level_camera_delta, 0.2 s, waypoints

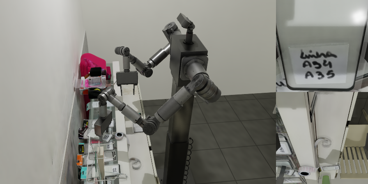R -73 1065 1539, 3 94 -34, 99 0 10, 80. L -215 1171 1222, -4 100 4, 36 -2 93, 80. Camera 1407, 0 56 83, 100 0 0

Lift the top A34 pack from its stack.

R498501502500500500500 L500500500500500500495
